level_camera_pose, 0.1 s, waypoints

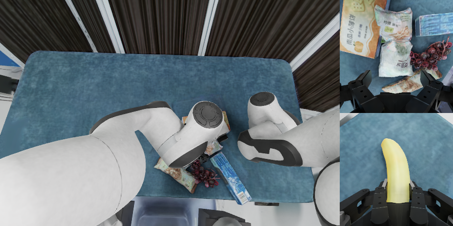R 386 829 162, 34 89 -30, -71 3 -70, 32. L 83 731 156, 0 100 -1, 41 -1 -91, 85. Camera 868, -1 93 37, 100 1 0
R596707291534589470429503430032 L521683289500600499541499409085

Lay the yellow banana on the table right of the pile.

R596706290534589471429504429021 L521683289500600499541500409085
